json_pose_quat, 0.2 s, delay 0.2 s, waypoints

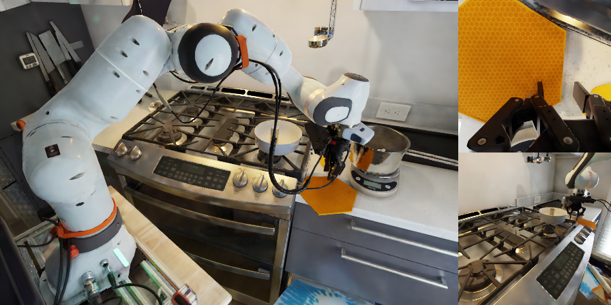R 667 -285 25, -2 1 -100, 74 67 -1, 43. Camera -70 -522 633, 58 57 -59, 68 -73 -3
{"arm": {"position": [0.667, -0.285, 0.025], "rotation": [0.012, -0.408, -0.913, -0.002], "gripper": 0.043}}

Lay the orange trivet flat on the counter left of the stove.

{"arm": {"position": [0.667, -0.285, 0.007], "rotation": [0.001, -0.407, -0.913, 0.000], "gripper": 0.004}}
